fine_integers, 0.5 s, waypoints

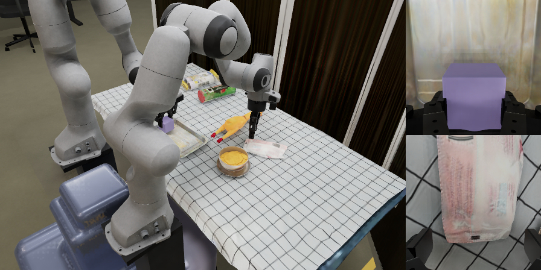R 549 -186 65, -19 -14 -97, -81 -54 23, 83. L 315 127 57, -1 0 -100, -100 -7 1, 41. Camera -280 -839 862, 51 60 -62, 77 -64 0
54891,-18554,6525,25803,-13866,-1468,8289,31505,12722,5684,22954,-21294,-92,4123

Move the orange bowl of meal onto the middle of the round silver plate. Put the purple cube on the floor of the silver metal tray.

54872,-18412,6417,25901,-13801,-1588,8289,31170,12970,5960,23097,-21337,-33,119
